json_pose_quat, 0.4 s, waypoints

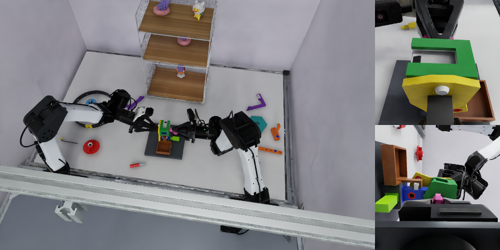R 267 -34 108, -4 100 0, -5 0 100, 17. L 263 64 113, 1 -87 -49, -100 -4 4, 20. Camera -390 -180 1202, 53 7 -84, 15 -99 1
{"right": {"position": [0.267, -0.034, 0.108], "rotation": [0.003, -0.033, 0.706, 0.708], "gripper": 0.017}, "left": {"position": [0.263, 0.064, 0.113], "rotation": [0.364, 0.628, -0.590, 0.354], "gripper": 0.020}}

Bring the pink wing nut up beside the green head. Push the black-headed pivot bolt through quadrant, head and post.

{"right": {"position": [0.268, -0.028, 0.108], "rotation": [-0.180, 0.149, 0.691, 0.685], "gripper": 0.000}, "left": {"rotation": [0.364, 0.623, -0.595, 0.353], "gripper": 0.000}}
